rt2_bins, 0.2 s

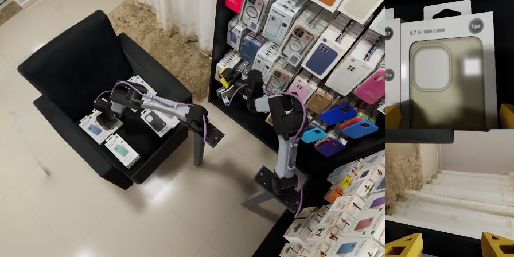R 227 277 375, -1 96 -28, -1 28 96, 45. L -213 707 32, -17 50 -85, 98 -3 -21, 75. Camera -346 -40 1473, 26 22 -94, 65 -76 0

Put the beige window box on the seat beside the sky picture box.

0 128 128 128 128 128 128 130 123 129 127 127 129 128 53
